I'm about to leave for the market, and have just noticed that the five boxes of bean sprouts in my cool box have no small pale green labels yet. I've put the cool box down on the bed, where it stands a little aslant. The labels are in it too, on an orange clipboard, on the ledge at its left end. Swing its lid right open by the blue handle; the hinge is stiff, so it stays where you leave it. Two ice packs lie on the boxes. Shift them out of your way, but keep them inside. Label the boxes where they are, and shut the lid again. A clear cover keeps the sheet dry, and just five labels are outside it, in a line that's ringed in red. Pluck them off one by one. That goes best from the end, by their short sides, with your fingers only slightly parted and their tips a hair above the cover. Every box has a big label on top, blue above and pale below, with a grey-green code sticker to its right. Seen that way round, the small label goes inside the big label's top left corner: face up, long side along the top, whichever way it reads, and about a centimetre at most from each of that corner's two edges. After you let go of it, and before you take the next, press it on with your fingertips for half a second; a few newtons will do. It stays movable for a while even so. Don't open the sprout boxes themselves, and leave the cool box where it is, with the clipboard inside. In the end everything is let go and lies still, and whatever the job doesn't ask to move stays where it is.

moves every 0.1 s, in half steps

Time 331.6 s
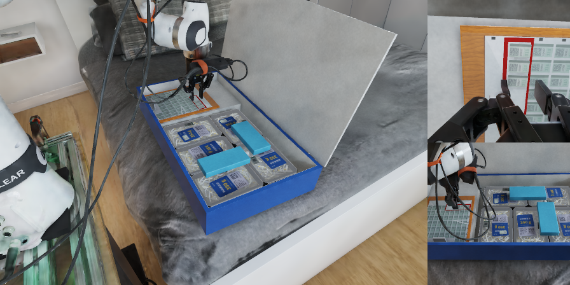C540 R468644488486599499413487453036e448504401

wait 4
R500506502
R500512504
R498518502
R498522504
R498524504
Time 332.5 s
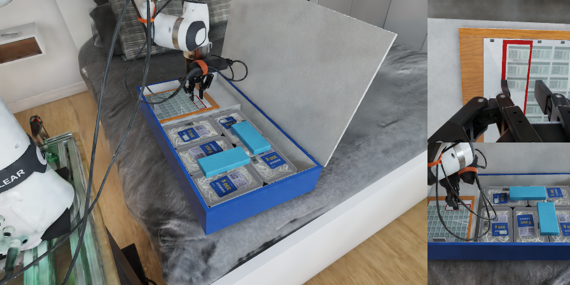C540 R468644487486599498413487453036e448504401

R498524506
R499522508
R499522510
R499520510
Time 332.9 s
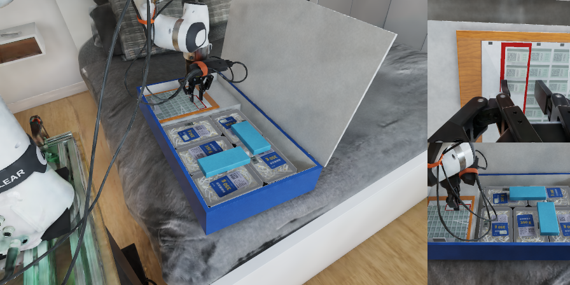C540 R468645486486599498413486453036e448504401

R499518512
R499518512
R501516512
R501516512
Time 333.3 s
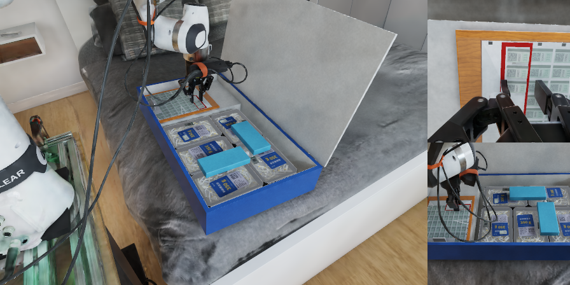C540 R467646486486599498412487453036e448505401

R501512510
R503506510
R503502510
R503500508
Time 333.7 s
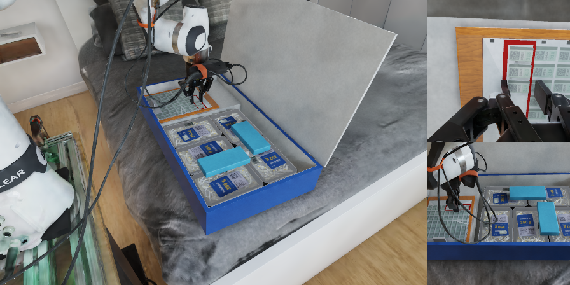C540 R467647487486599499412488453036e448506401

hold
hold
hold
R500498496
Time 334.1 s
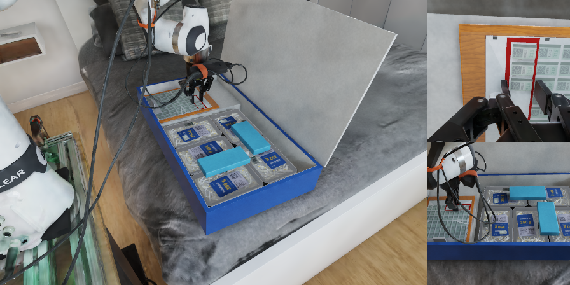C540 R468647488487599500412488453036e448507402

R500498496
R500498496
R498498496
R498498496
R498498496
R498498496
R500498494
R500498494
R500498494
R501498492
R501498492
R501498492
R501498492500502500476
R502498494500502500476
R500500494500502500480
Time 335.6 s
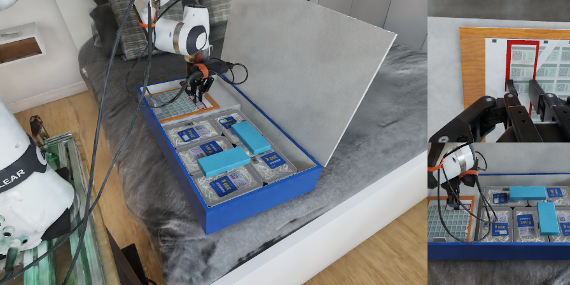C540 R468647488487599499412488453022e448507402

R496500494500500500490
R496500494500500500490
R496500494500500500490
R496500494
R498500496
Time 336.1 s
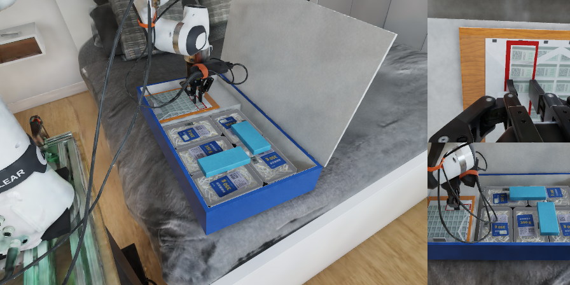C540 R468647487487599499412488453022e448506402

hold
hold
hold
hold
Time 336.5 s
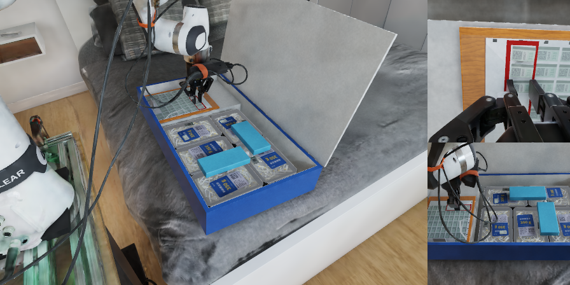C540 R468647487487599499412488453022e448506401

R498488502
R496476500
R502446498500504500490
R510418497
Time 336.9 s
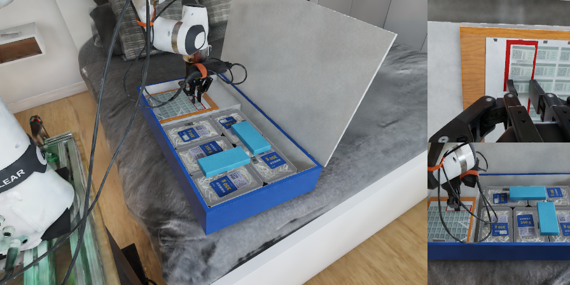C540 R467645486487599499412488454022e448503401

R518418476500520500490
R522428454498534500490
R528454418494556500490
R532474393492572501490
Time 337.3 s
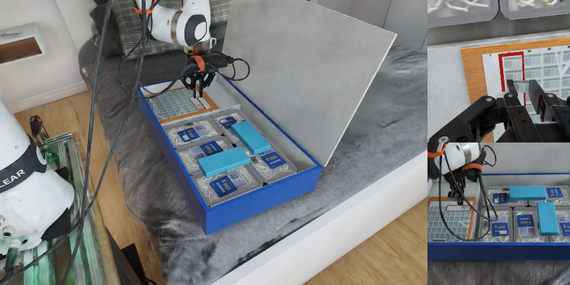C540 R471637479487599499405487472022e449494398

R534486375490584499490
R536488369490590499490
R536486369490592499490
R534482371490592499490
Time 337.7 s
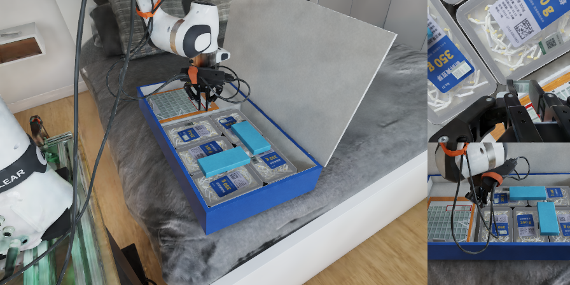C540 R477639458486599498402487518022e450485393

R534480375490592499490
R532480377490594497490
R533480385492590497490
R531482391492588497490
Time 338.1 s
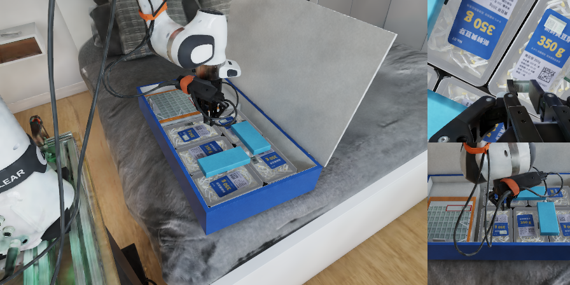C540 R482639436486599498422491562022e451479389

R527490412494576498490
R524498428496566498490
R515522461498544498490
R507544487500528498490
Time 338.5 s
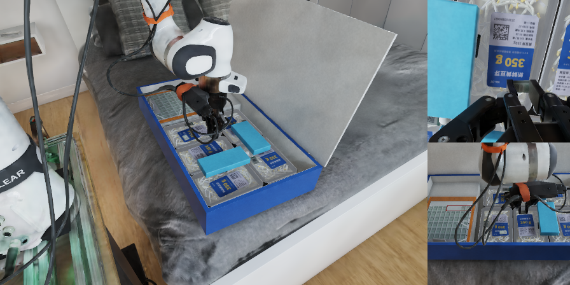C540 R485640422486599498446494584022e453476386

R503548512502514498490
R502550526504506498490
R505542534
R507532540
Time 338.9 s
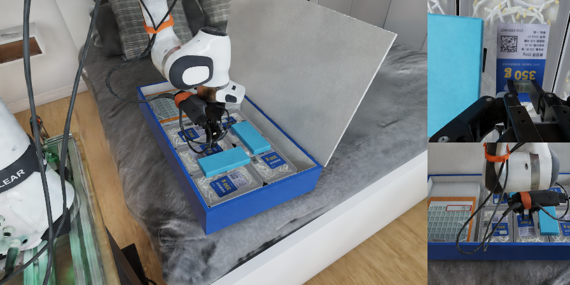C540 R483645419487599497449496586022e454479387

R511522543506500500490
R516516545506500500490
R516512545506500500490
R515512543506498500490
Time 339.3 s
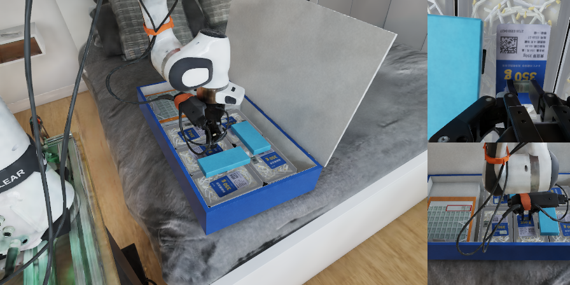C540 R483646419487599497450496586022e454480387

R513512543506498500490
R513512539
R512510529
R509506517
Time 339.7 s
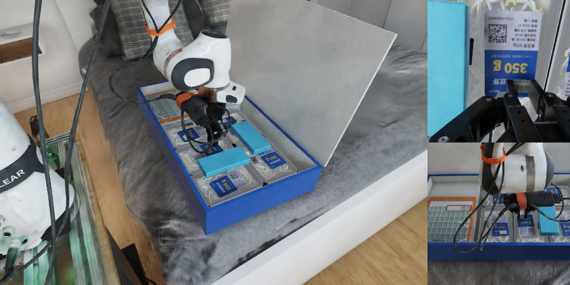C540 R484647424487599499449494586022e455482388

R507502507
hold
R500496498
R498494496
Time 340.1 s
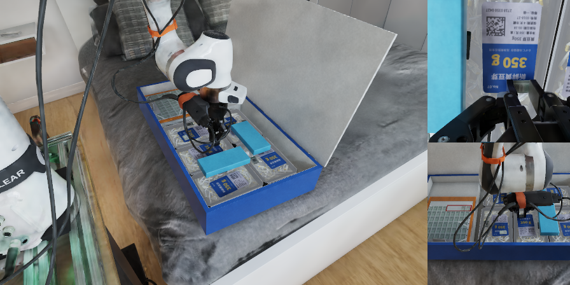C540 R485648424487599500449494586022e455483388

R496494496
R496494496
R496494496
R498494496
R498494496
R498494496
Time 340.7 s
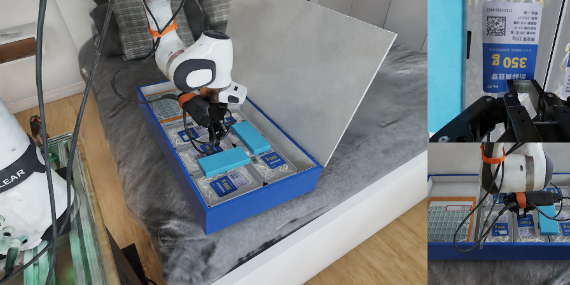C540 R485648424487599500449494586022e456483388

R498494496
R498494496500500502514
R498494496500500502509
R498494498500500502508
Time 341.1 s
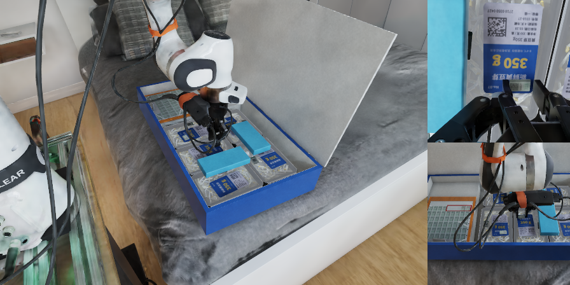C540 R485648424487599500449493586031e456483388

R498496498
R496498498
hold
hold
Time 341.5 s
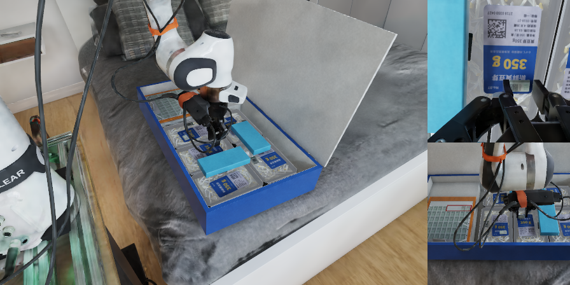C540 R485647424486599500449493586031e456483387

hold
hold
hold
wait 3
R502500502500500498469
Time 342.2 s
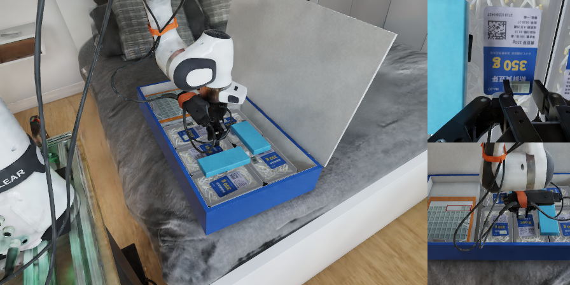C540 R484647424486599500449493586029e456482387

R504500504500500498469
R504502504500500498473
R504504504500500498484
R502508504500500498494
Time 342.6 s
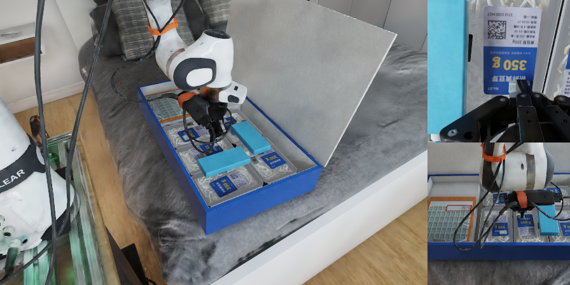C540 R484647424486599500449493586000e456482387

R502510502
R502510502
R500512502
R500514500
R498516500
R498518500
R498520500
R500520500
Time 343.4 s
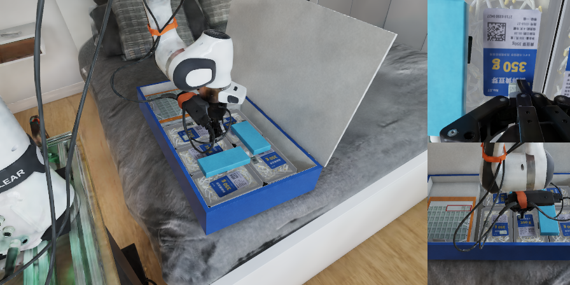C540 R484647424486599499449493586000e456483387

R500520500
R502518500
R502518502
R502518502
R502518502
R504516504
R504512504
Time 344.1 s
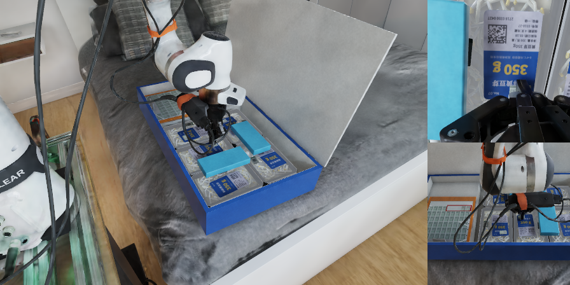C540 R483648423486599499449493586000e456483388

R504512504
R504512504
R504512504
R502510504
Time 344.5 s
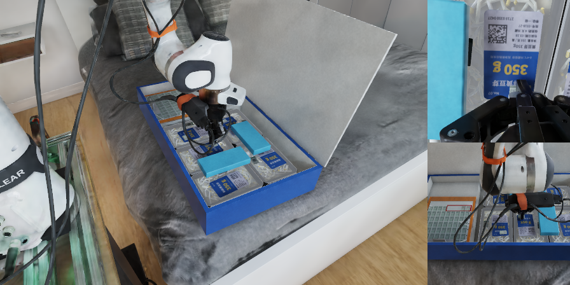C540 R484648423486599500449493586000e456483388

R502510502
R502510502
R502510502
R502510502
R502510502
R502510502
R500502500
R496494496
R498480496
R500466496
R502438504500496500536
R503410510500490500536
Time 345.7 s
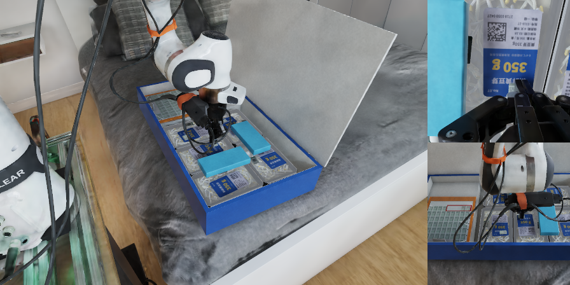C540 R485647424487599500448493585008e455482387

R495410535502470502532
R480422554502452502523
R466442583504430504513
R458460606506414504500
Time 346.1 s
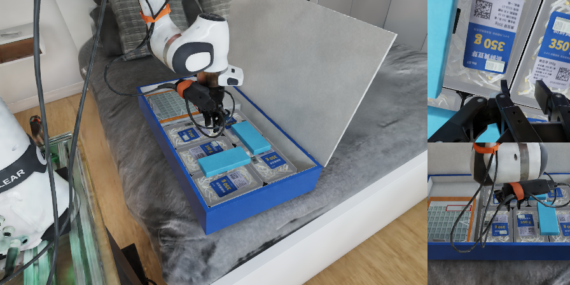C540 R483639434488599502430490571036e452477387

R458474624506402504500
R464480631506398502500
R472490633506396500500
R477496634506396500500
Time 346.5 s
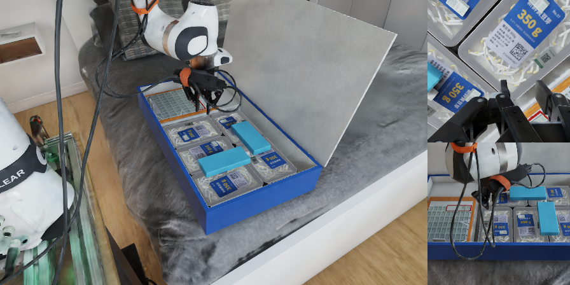C540 R476635454487599503405486527036e450480390

R478500632506396500500
R480502632506398500500
R487506617506408498500
R490508607504418498500
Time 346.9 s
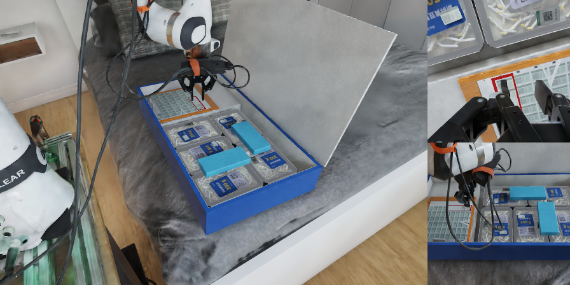C540 R470635473486599503403486478036e450487394

R496530577502438498500
R498548554498454496500
R504554528496472496500
R505552512494484496500
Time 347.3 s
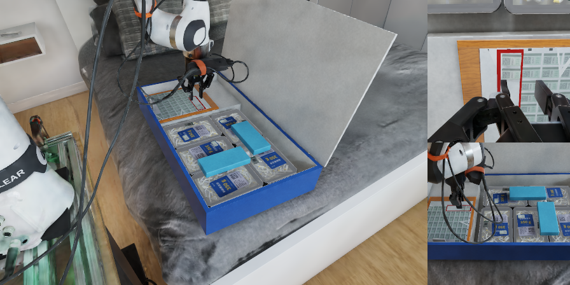C540 R468640482485599503410487458036e451496398

R508532505494490496500
R512512503494494496500
R514498503494494494500
R512490503494494494500
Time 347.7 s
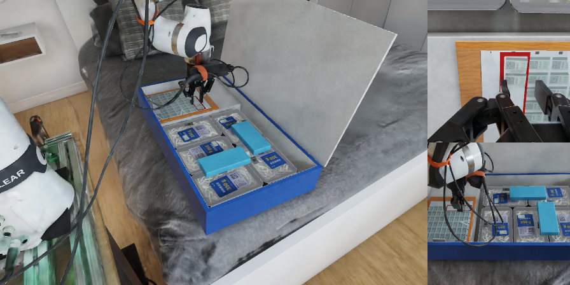C540 R468645482485599503411487457036e451500399

R510490499494494494500
R510492497494496496500
R508494495494496496500
R508494495494498496500
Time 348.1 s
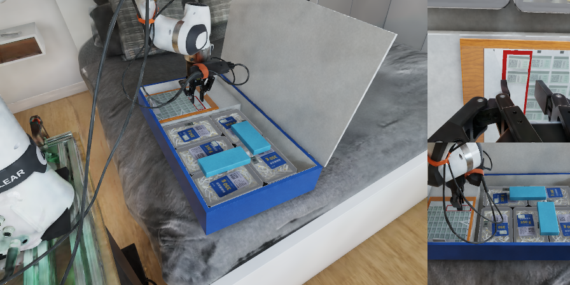C540 R469644483485599501412487455036e451500399

R506498496
R504498496
hold
hold
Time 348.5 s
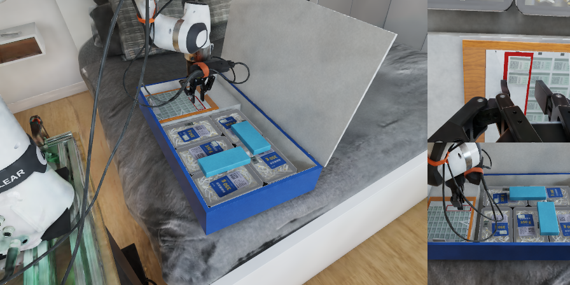C540 R469643482487599499412488454036e450500399

hold
hold
hold
hold
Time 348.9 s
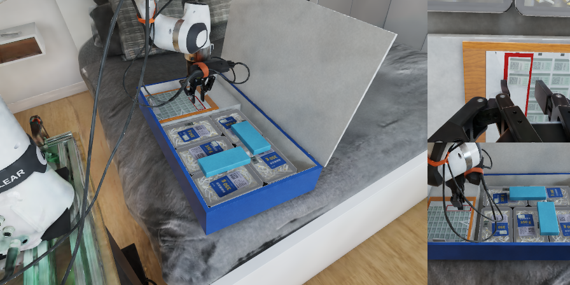C540 R469644482487599499412488455036e450500399

hold
R500504498500502500500
R502510496
R502516496
R500520496
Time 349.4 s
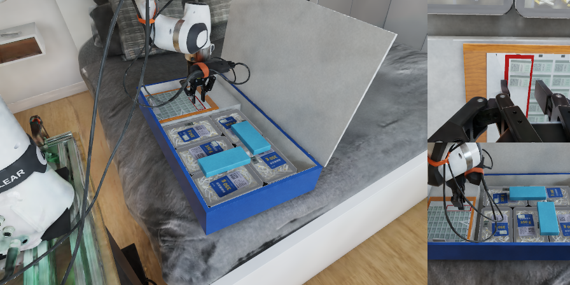C540 R470644482487599499411488456036e450501399

R498520496
R496520498
R496518502
R498516504
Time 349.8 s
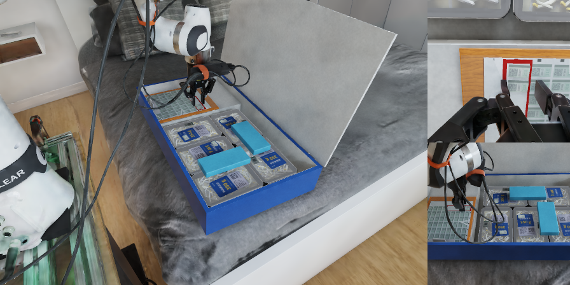C540 R469645481487599498411487456036e450501399

R498512506
R500510506
R500510506
R500510506
R501510508
R503508508
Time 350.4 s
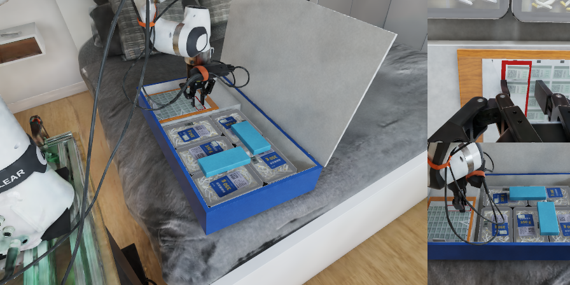C540 R469646480486599498411487456036e450502399

R503506508
R502502506
R502500504
hold
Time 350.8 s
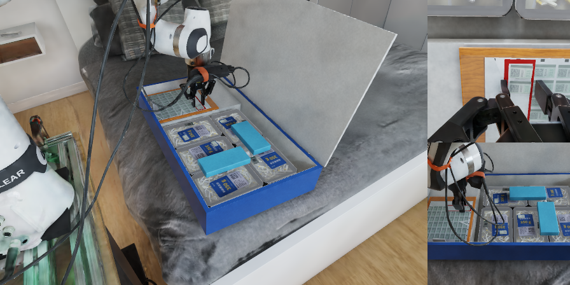C540 R469647481487599499411488456036e450503400

hold
hold
hold
hold
R498500498500502500476
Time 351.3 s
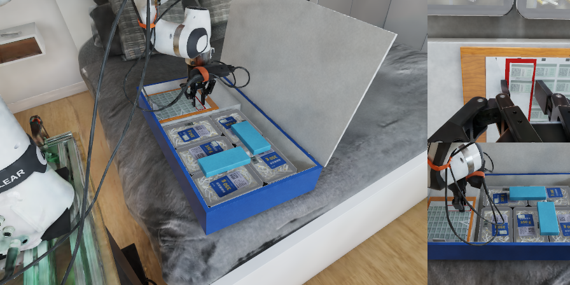C540 R469647481487599499411488456034e450503400

R498500498500502500476
R498500498500502500480
R498500498500502500490
R498500498500502500490
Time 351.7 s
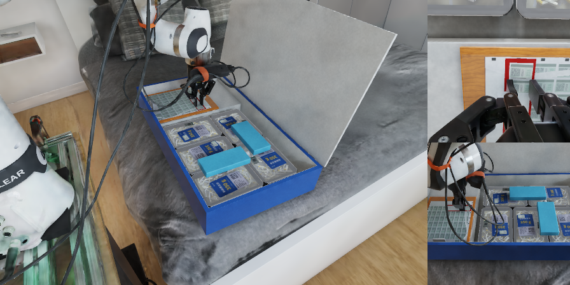C540 R469647481487599499411488456022e450503400

R498500498500500500490
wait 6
R498486496
R496470494
R505442488
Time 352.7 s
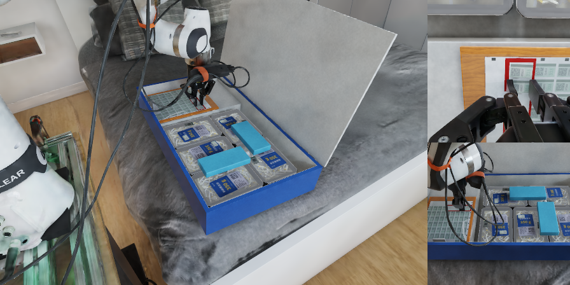C540 R469647482487599500411488456022e450502399

R517416481
R544422446
R569438412
R598466368498496504490
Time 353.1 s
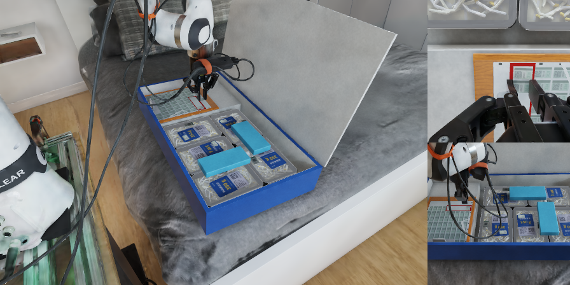C540 R476639477489599500410490457022e452495396

R616488342498494506490
R625498332500492506490
R625500332502490504490
R621498338502488504490
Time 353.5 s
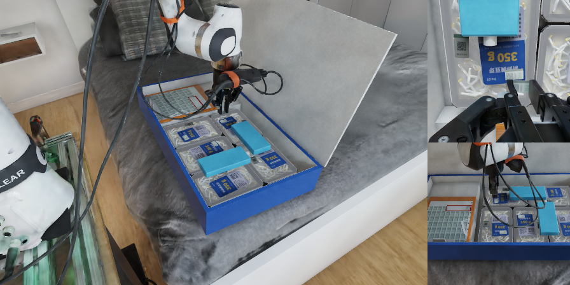C540 R496642453488599499411489457022e463492385

R618494342502488504490
R618492346502488502490
R620494350502488502490
R621496352502488502490
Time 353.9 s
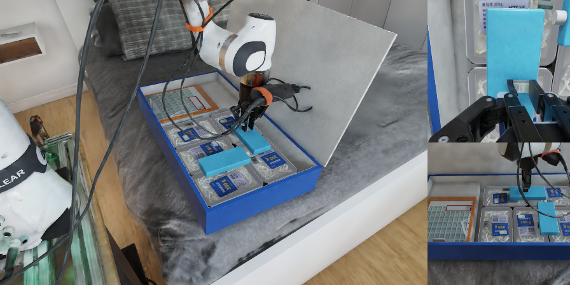C540 R516643430488599499412488455022e471491374

R619498354502488502490
R606502369502488504490
R597510386502488504490
R566532424502490504490
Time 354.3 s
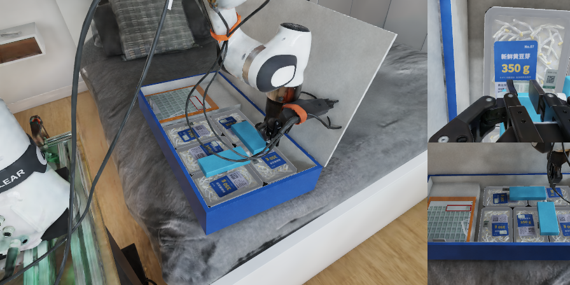C540 R532644409489599500412490453022e477492363

R541558457502490504490
R515564487500492506490
R506560504500492504490
R509542509502492504490
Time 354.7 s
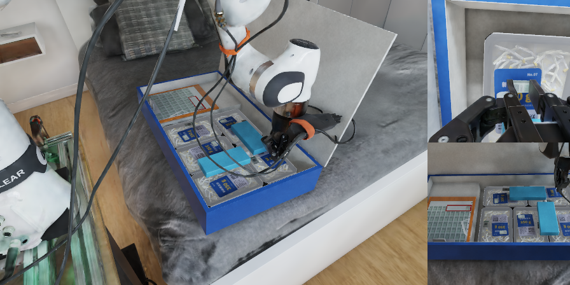C540 R533652404487599499413488452022e480498361

R513526511502492502490
R517512511502494500490
R517504509502494500490
R515500509502494500490
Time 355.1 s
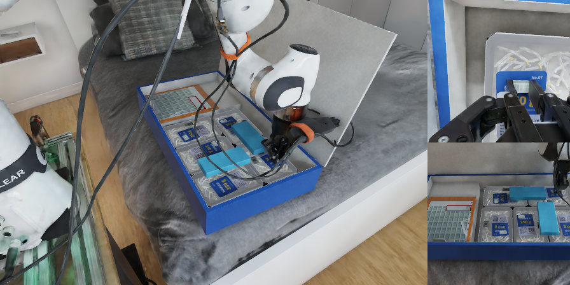C540 R533654404487599499413488452022e481500361

R515500507502494500490
R513500507502494502490
R512502505502494502490
R508502505
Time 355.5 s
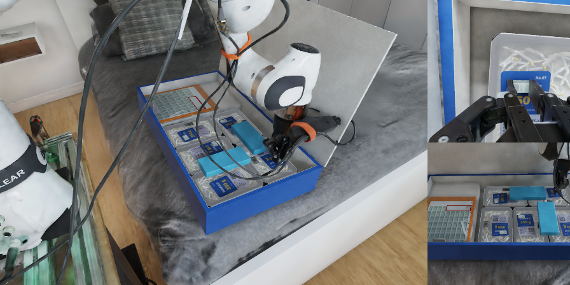C540 R534654405488599499414489451022e481501361

R504502504
hold
hold
hold
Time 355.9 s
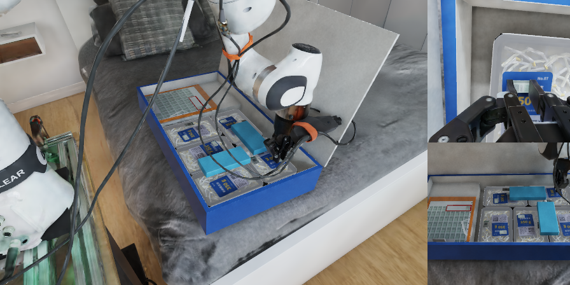C540 R535654405487599499414488450022e481501361

hold
hold
hold
hold
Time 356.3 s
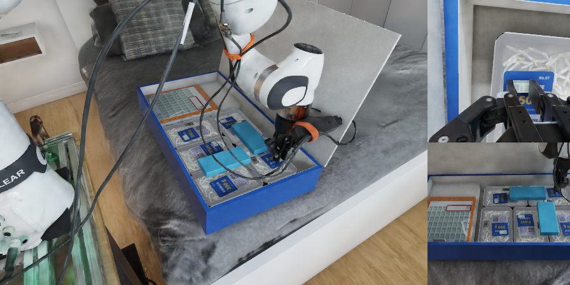C540 R535654405486599500415488449022e481502361

hold
R500502498
R504502498
R504502498
R504502498
R504502498
hold
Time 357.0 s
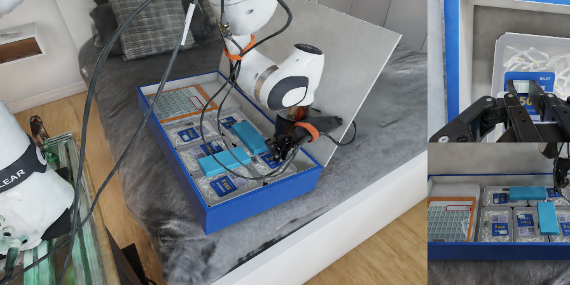C540 R535655405486599500415488449022e481502361

hold
hold
hold
R502498500500502500514
R502498500500502500509
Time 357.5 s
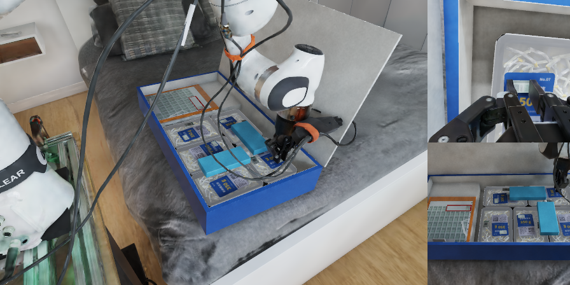C540 R535655405486599500415488449027e481502361

R502498500500502500508
hold
hold
hold
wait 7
